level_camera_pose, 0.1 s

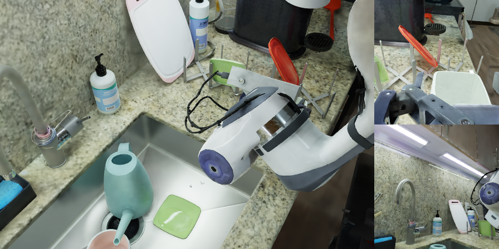R 227 553 586, 54 28 80, 84 -7 -54, 88. Camera 871, 0 74 67, 100 0 0
R557638397554528580584493446088

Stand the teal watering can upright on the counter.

R549636394551541576582502443088
